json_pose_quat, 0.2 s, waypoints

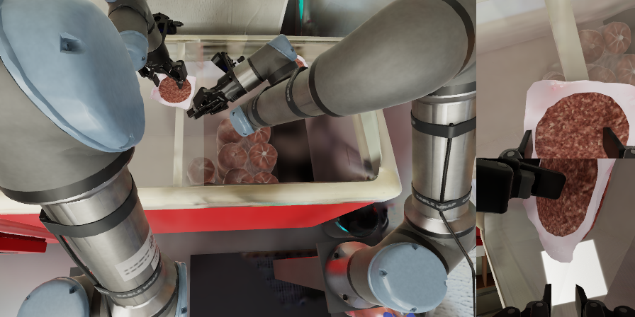R 470 78 4, -26 80 -54, 18 -51 -84, 26. L 574 147 4, -5 -16 -99, -29 -94 17, 71. Camera 56 41 722, 35 -10 -93, -10 -99 7
{"right": {"position": [0.470, 0.078, 0.004], "rotation": [0.472, -0.867, -0.142, 0.075], "gripper": 0.026}, "left": {"position": [0.574, 0.147, 0.004], "rotation": [0.085, 0.985, -0.147, -0.015], "gripper": 0.071}}

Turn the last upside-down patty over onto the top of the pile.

{"left": {"position": [0.573, 0.136, 0.004], "rotation": [0.085, 0.984, -0.155, -0.016], "gripper": 0.070}}
